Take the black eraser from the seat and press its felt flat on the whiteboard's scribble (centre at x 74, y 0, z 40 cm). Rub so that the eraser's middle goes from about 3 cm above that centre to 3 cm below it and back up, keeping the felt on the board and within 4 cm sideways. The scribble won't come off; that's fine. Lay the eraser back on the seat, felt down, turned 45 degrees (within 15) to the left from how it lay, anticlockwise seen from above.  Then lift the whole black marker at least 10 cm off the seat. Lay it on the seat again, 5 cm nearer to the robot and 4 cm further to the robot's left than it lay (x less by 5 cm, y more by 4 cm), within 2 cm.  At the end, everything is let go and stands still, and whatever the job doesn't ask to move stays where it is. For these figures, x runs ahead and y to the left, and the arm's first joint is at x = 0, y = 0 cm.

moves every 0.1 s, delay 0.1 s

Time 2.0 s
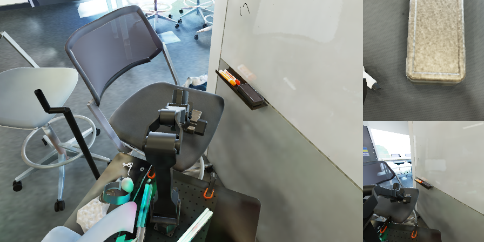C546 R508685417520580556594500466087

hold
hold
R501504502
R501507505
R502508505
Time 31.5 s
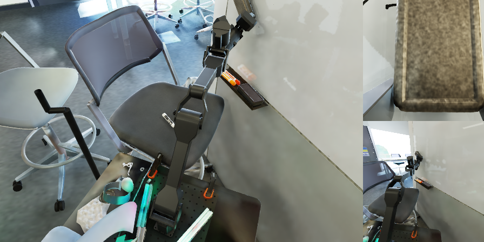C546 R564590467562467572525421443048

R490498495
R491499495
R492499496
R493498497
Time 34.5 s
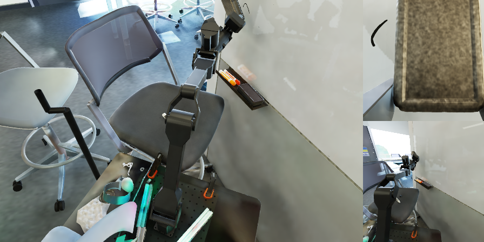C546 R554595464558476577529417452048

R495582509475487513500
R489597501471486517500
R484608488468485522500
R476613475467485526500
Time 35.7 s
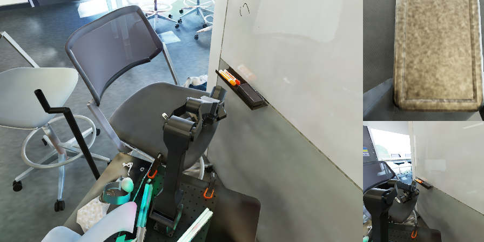C546 R520691420482585549590494542048

R493505490497501504500
R498501498
hold
hold
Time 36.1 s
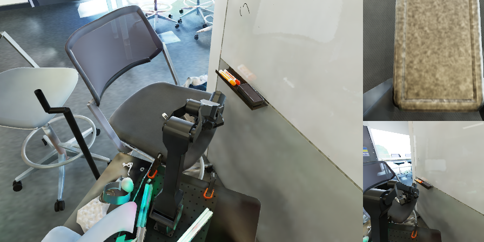C546 R519692417480586547591499542048

hold
R500502500
R500504500
R500505500
R499505500
R499504500
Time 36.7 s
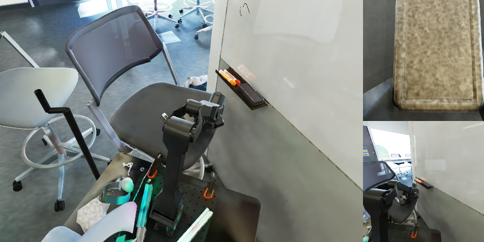C546 R519693417480586547591499542048

R500505500
R500505500
R500505500
R500505500
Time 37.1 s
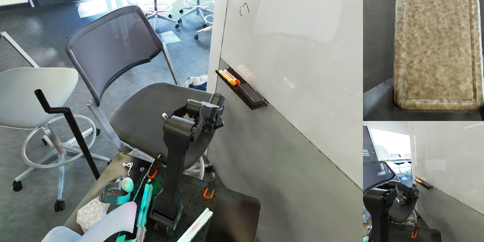C546 R519695417480586547591499542048

R500504500
R500504500
R500504500
R500504499
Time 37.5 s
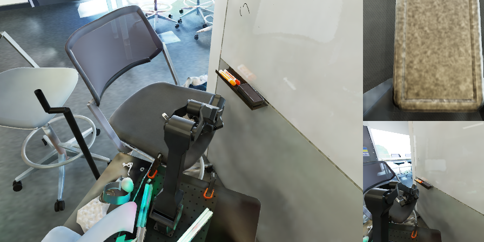C546 R519696417480586547591498542048

hold
hold
hold
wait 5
R500500500500500500526
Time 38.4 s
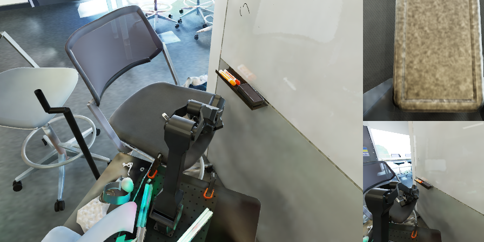C546 R519696417480586547591498542048

R499501500500499500526
R500499500500500500517
R500498501
R500498502
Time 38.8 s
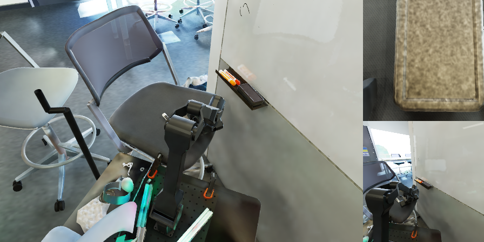C546 R519697417480586547591499542074

hold
hold
R500494500
R500488499
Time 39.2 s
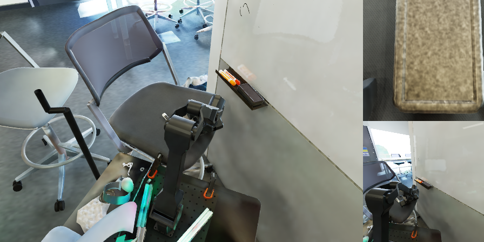C546 R518696417480586547591499542074

R500485500
R499485500
R500485500
R499485500
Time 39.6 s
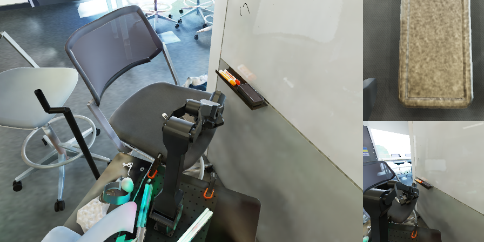C546 R519690417480586547591499542074

R499485500
R500489500
R500496500
hold
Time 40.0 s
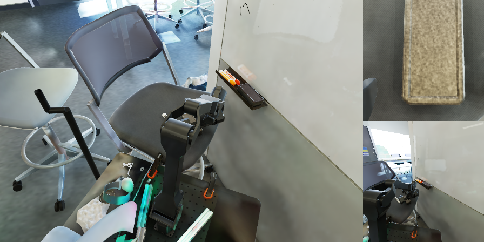C546 R518686417480586547591499542074

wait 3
R497500503499499500500
R488499513496497499500
R474499524492496498500
R461499532490494497500
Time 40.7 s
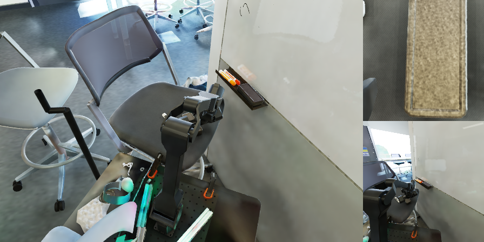C546 R514686422479589542589500545074

R451500532489493495500
R446501529489493494500
R448501524491494493500
R456502517493495494500
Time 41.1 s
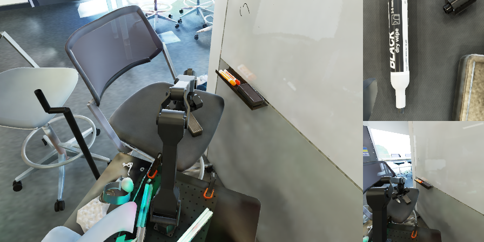C546 R493686434483595526584500554074

R472501509495497496500
R488501503
hold
hold
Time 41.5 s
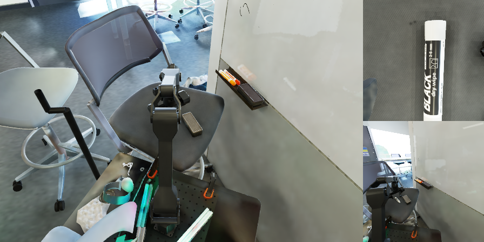C546 R486686436486597522583499556074

hold
hold
R500505500500500500470
R500508501501500500470
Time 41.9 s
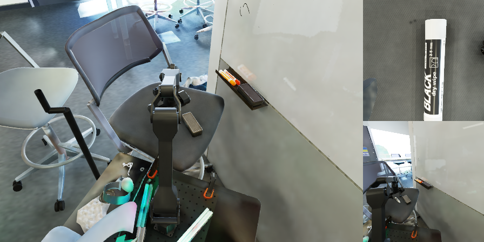C546 R486687436486597522583499556059

R500510501500499500484
R500510501500500500506
R500508501
R500508500
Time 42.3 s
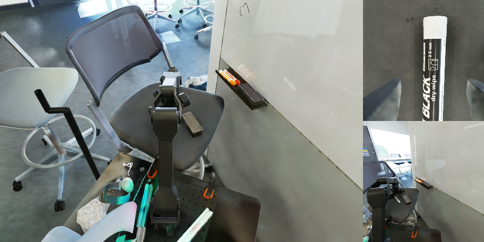C546 R486691437486596522583499556042

R500507500
R500507500
R499505501
R500505501
